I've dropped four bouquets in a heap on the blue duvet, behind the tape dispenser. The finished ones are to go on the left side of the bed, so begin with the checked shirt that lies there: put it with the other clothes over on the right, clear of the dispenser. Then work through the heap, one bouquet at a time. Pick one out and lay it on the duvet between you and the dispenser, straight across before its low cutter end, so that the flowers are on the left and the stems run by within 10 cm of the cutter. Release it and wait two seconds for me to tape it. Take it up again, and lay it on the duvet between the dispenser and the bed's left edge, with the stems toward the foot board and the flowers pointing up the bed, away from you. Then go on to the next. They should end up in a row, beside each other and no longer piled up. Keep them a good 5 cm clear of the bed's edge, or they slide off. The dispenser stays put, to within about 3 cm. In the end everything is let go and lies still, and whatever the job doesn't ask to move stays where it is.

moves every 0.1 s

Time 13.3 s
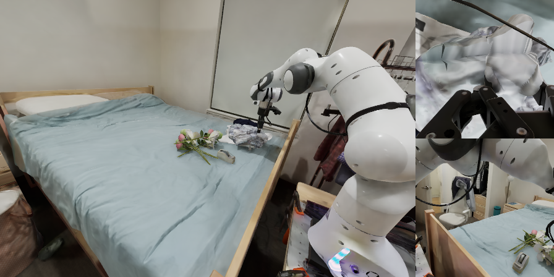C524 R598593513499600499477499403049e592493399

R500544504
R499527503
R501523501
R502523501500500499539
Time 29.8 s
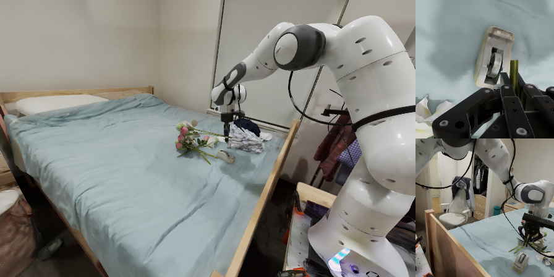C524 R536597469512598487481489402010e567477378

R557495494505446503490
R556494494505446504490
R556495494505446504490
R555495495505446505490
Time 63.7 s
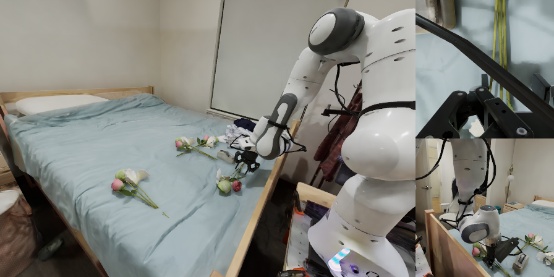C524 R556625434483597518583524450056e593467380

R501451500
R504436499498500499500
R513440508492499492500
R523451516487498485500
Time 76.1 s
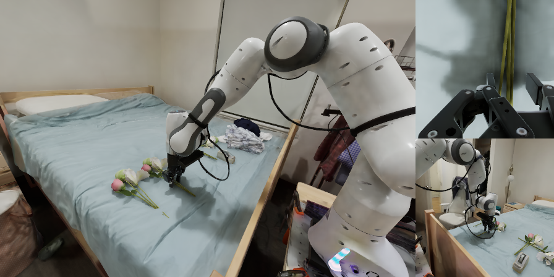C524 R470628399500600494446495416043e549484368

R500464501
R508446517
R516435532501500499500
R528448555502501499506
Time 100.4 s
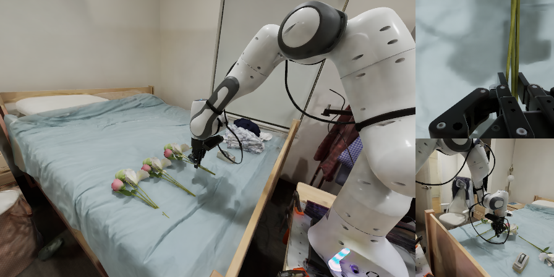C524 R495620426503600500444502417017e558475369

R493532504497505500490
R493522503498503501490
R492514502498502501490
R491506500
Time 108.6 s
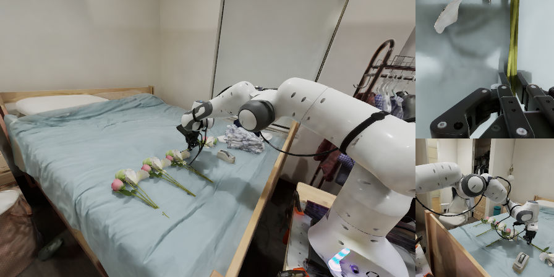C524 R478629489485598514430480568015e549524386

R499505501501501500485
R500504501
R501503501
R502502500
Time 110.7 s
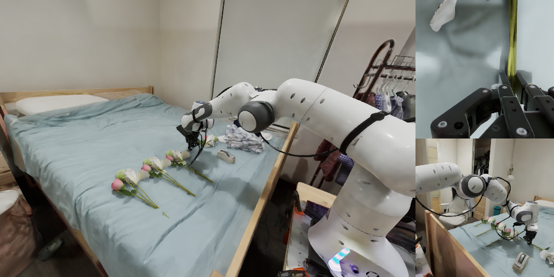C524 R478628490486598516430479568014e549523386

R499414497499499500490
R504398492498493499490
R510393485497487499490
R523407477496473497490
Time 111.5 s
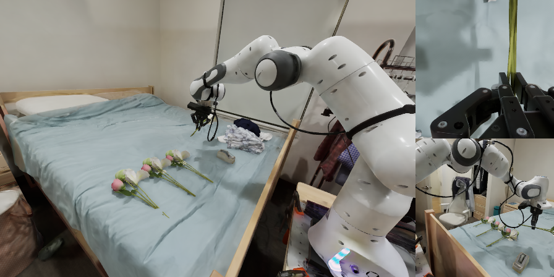C524 R492590486487599508405486526013e557490381

R542501461497444497490
R541502463498443498490
R539501466500443498490
R538499468502443499490
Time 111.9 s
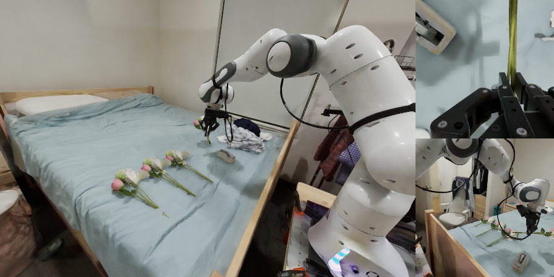C524 R504595477491600499403491479013e563483381

R538498470503444500490
R538497471503444501490
R539497472504444501490
R540497473504444502490
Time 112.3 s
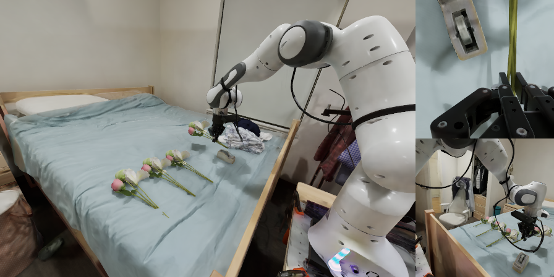C524 R518600469496600496428494430013e569476379

R540497474505444502490
R540497474505444503490
R539497475506444503490
R539497476506444504490
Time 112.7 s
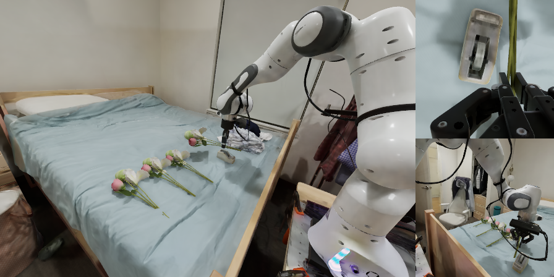C524 R533605461498600497483497402013e577469377

R539497476506444505490
R540497477506444505490
R541496479506445505490
R541496480507445506490
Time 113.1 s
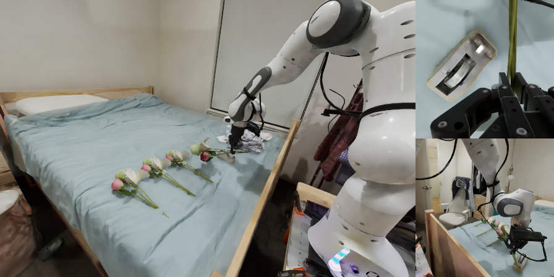C524 R547609453496600498537499407013e585465376

R540497481506445507490
R536508483506449506490
R533518486506453506490
R520528494505467505490e524511518
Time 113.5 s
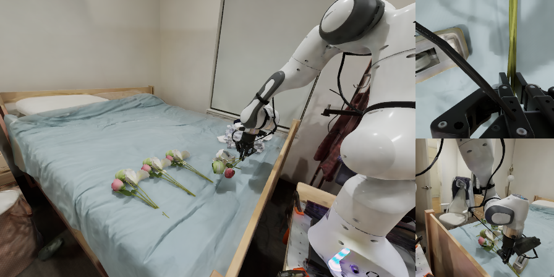C524 R560615445492600497577504436013e594464377

R508535501504480504490e515521526
R497532509503489504490
R492527513503494503490
R490520516503496503490
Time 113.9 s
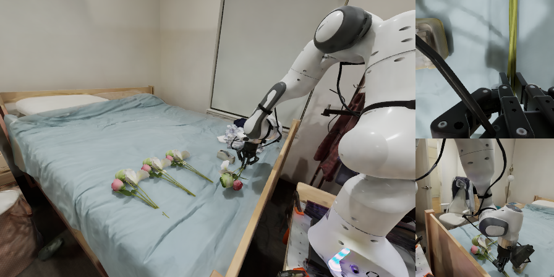C524 R562625441491600496583505445013e596468382

R492514519503497503490
R493507521504498502490
R494501521504498502490
R495499521504498502531
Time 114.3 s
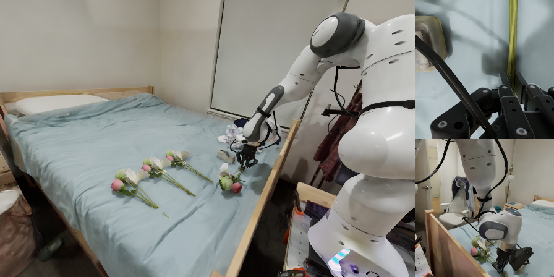C524 R561628441491599496584505445013e596471384

R495499520504498502531
R495499520504498502531
R495499519503498502522
R496499516502498501512
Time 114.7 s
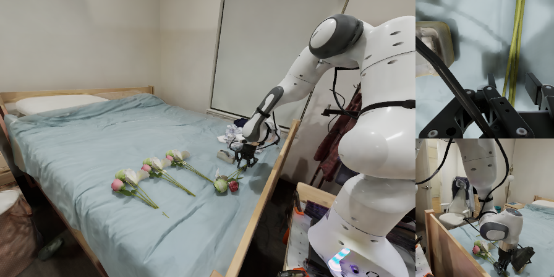C524 R560628444490599498584508446043e596471385

R498499511
R499499505
hold
R501499498
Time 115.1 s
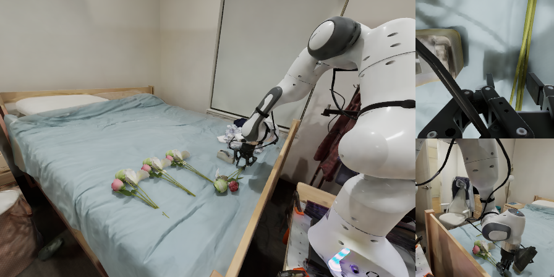C524 R560628447489599499584509447045e596472386

R502499498
R502499498
R501499498
R501499498
R500499497
R500499497
R500499498
R500498498
R500498499
R500498499
R500498499
R500498499
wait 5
R500484499
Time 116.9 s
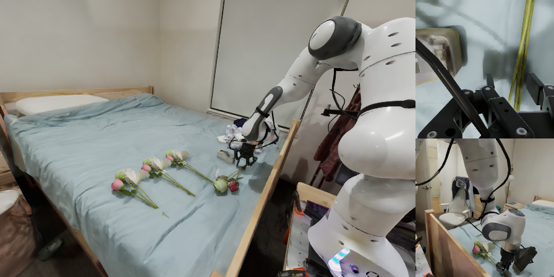C524 R560628446489599499585508447045e596471385

R500470499
R500448498
R500432496
R494436483501500496510
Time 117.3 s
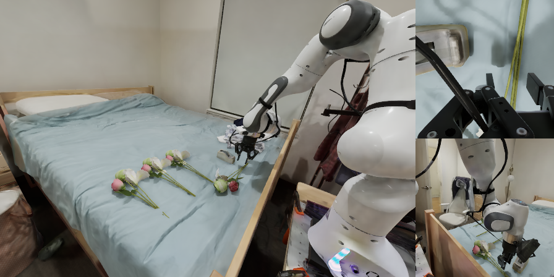C524 R560618447490599498585508448045e598466380

R489446470501499492510
R485466464501499491513
R484481464501499491505
R490492477501500494500
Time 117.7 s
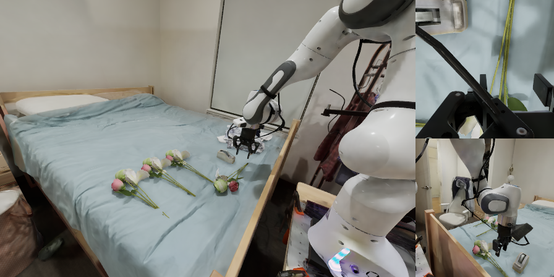C524 R555604437498600498587501451060e595456366

R497498489501502497500
hold
R503501504
R501501505
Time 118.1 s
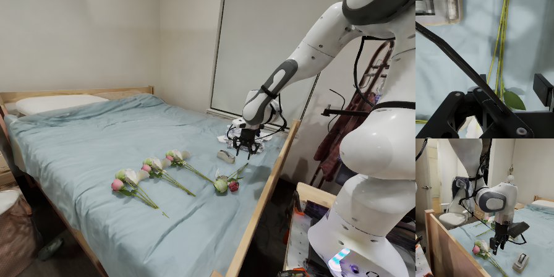C524 R556603435500600498587499451060e594455364

R499501505
R497500504
R496500504
R496500504
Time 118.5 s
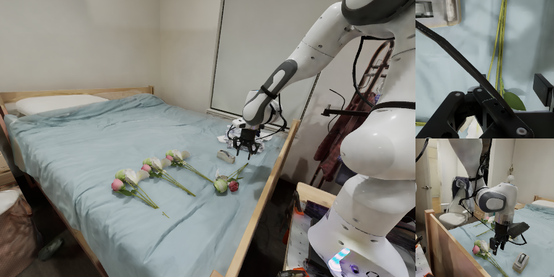C524 R556604435501600499586499450060e594455364

R498500504
R499501504
R500501503
R500501501
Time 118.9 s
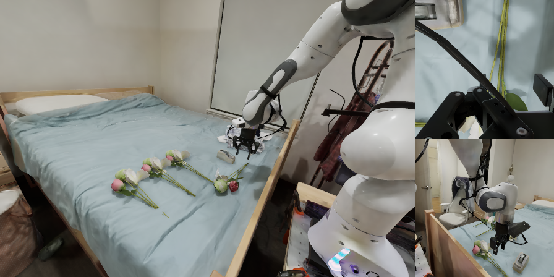C524 R555603436500600499586499449060e593455364

R499502500
hold
hold
hold
R499502500
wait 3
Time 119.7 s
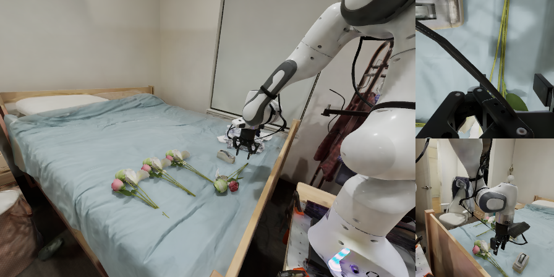C524 R555604436500600499586500449060e593455364

hold
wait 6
R497517496500503500500
R494534494500507500500
R494553493500508500500
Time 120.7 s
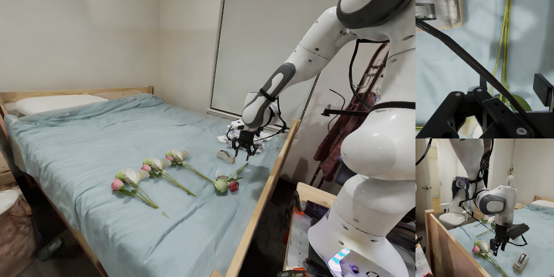C524 R554608435500600500585500447060e592457367

R495566493500508500500
R498561496500506500500
R500551500500504500500
R501536504
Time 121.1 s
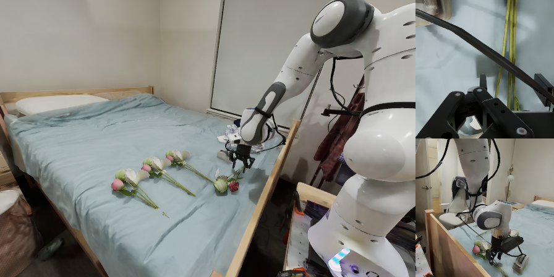C524 R553624432499600499582500443060e588465377

R501525506
R502513506
R502505504
R502500503501501499460
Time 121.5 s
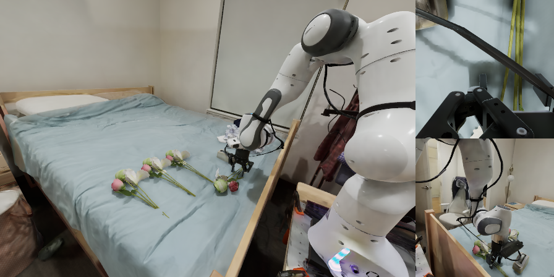C524 R553630433499600499582500442060e586470382

R502498503501501499460
R502498502501501499460
R504499500500501499460
R506500498500501498464
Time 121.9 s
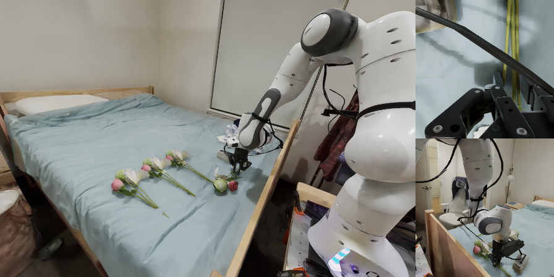C524 R552630434499600500582501442027e586470382

R507501497499501498473
R506501496499500499474
R506501496499500499474
R506501496499500499474
R506501496
R506501496
R506501496
R505501496
R505501496
R505501496
R505501496
R505501496
R505501496
R505501496
R505501496
R505501495
R504484496
R504468496
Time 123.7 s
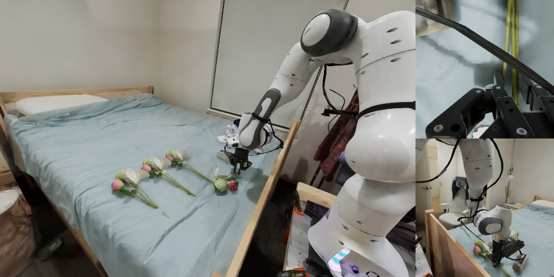C524 R553629435500600500581500442025e586469381

R495448501499510499490
R483431508499519499490
R467437514499532499490
R455451520499540499490
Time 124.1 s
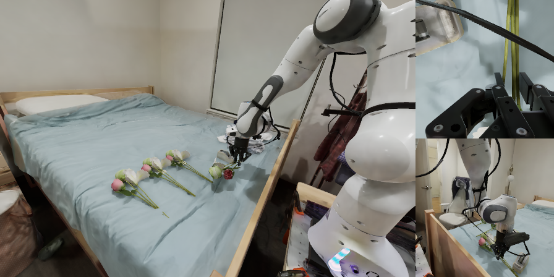C524 R549615438502600500567499426025e586463374

R447469523498546500490
R444482526497548500490
R445490529497550500490
R445493533497550500490
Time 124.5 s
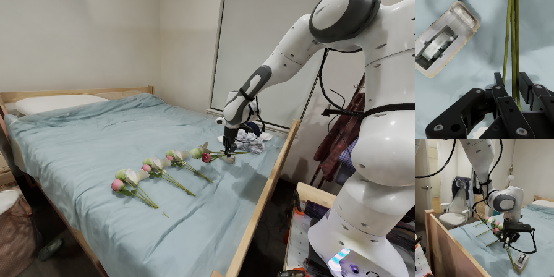C524 R536608444502600499530498405025e581463372

R444495534496551501490
R442495535496551501490
R442499535496550501490
R441503534496549502490
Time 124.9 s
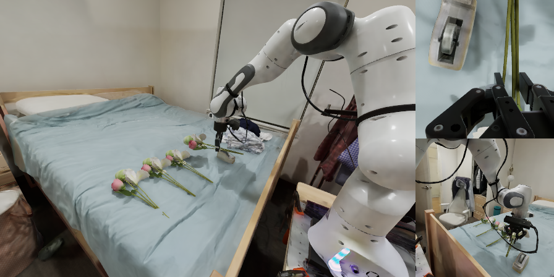C524 R520605454501600496472497404025e572471376

R449525528496541502490
R457544523496533502490
R470555515497520502490
R479556510497511501490
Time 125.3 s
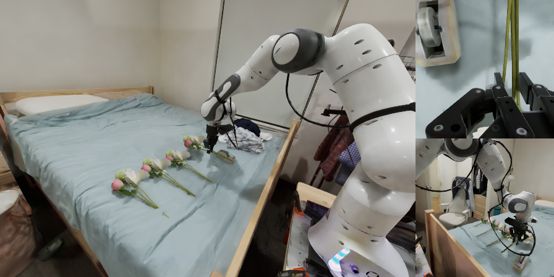C524 R511616459500600494444495417025e565482382

R484543508499506502490
R485530508500504503490
R485518507500502503490
R486513506500502503490
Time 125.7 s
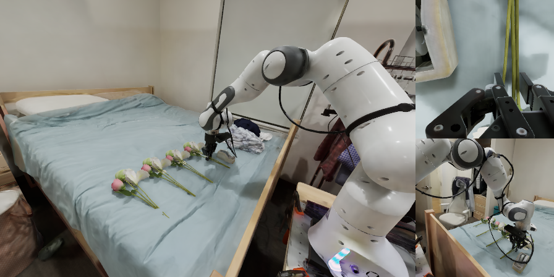C524 R511628460501600493441494419025e562490385

R486506505500501504490
R487503504500501504490
R488500503500501503524
R488499502500501503524
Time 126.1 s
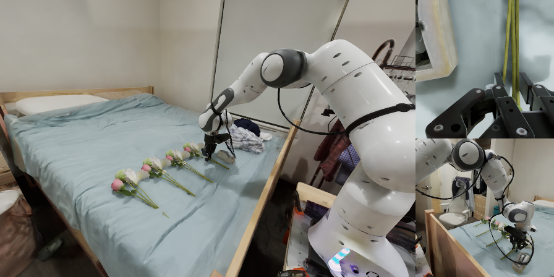C524 R510629461500600493441494419029e562492386

R488499502500501503524
R489499501500501503517
R490500501500500503507
R493500500
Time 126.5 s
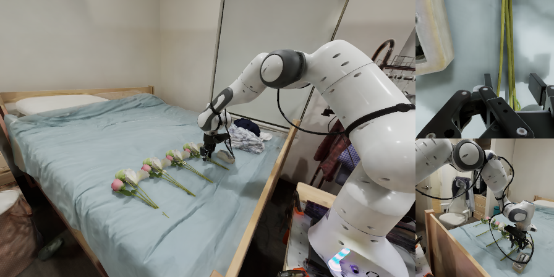C524 R508629461498600493440493420049e561492386

R496501500
hold
hold
hold
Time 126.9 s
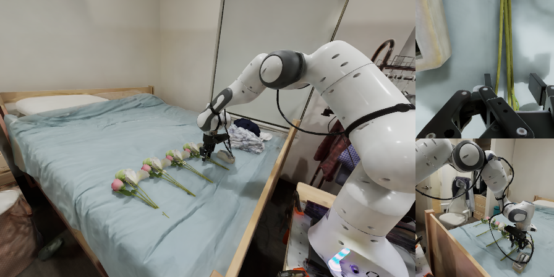C524 R507629461497600493441493420049e561493386

hold
hold
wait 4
R501483500
R501466500
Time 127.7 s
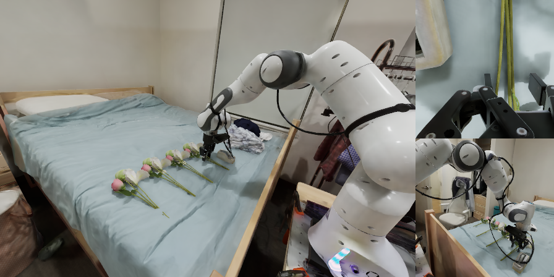C524 R507629461497600493441493420049e561493386

R502440498
R505418494
R517406484498500499518
R528403475498501498518
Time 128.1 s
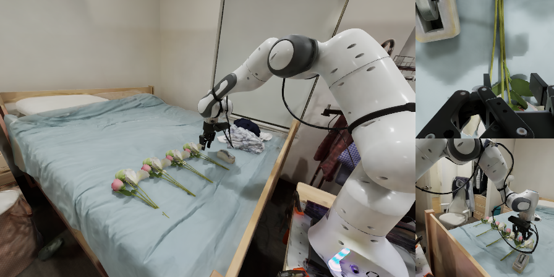C524 R505612464495600495441493419051e564484383

R537413469498501497530
R541424465498500497520
R538443467498500497518
R534458471498500497508
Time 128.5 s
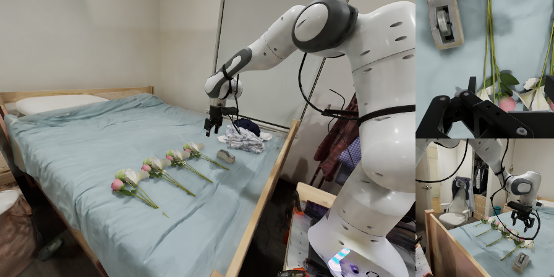C524 R512586459494600495440492420085e572468372

R526476477498500496506
R520488482498499496500
R515496487499499496500
R513499489499499496500
